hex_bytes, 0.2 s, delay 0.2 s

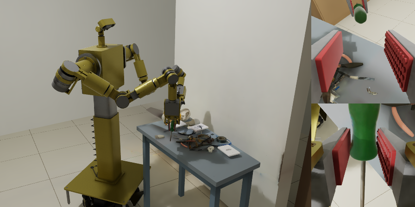R 99 739 1587, 2 97 26, 99 1 -12, 25. L 133 683 1781, -19 40 -90, -95 17 27, 40. Camera 873, 0 34 94, 100 0 0

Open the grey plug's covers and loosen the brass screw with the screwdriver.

800800800800800800FFF7E87FC94286586C7A9808
